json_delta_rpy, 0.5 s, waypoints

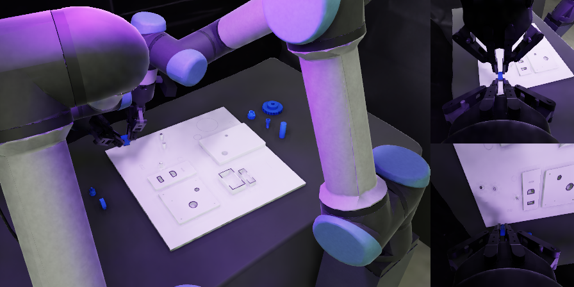R 553 23 107, 7 23 -97, -95 32 0, 11. L 566 62 96, -20 -58 -79, -94 33 0, 11. Camera -272 427 835, 59 -48 -65, -63 -77 0

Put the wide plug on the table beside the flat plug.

{"right": {"position": {"x": -0.1, "y": 0.3, "z": 0.1}, "rotation": {"roll": 0.1, "pitch": -0.2, "yaw": 0.0}, "grip": 0.29}, "left": {"position": {"x": -0.2, "y": 0.4, "z": 0.2}, "grip": 0.00}}
